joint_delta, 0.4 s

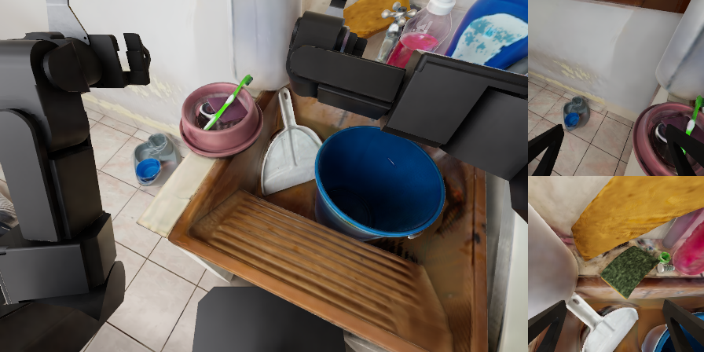R joints -63 13 79 -81 -31 -89 71, 698 -114 427, 70 -31 -64, -40 -92 1, 93. L joints 20 -15 3 121 14 5 -78, 583 272 500, 88 0 -48, 0 -100 -1, 100. Torso joints 14. Base. Camera 216 24 742, 49 0 -87, 0 -100 0

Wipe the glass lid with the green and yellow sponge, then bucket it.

R554416390672507504388499 L500500500500500500500499 B500500500
